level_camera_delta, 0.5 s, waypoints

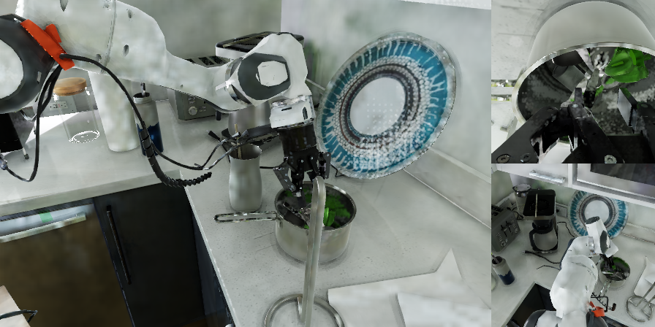R 132 441 572, 20 90 -38, 88 1 48, 40. Camera 545, -1 52 85, 100 2 0

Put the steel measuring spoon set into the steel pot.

R499486503500500500501
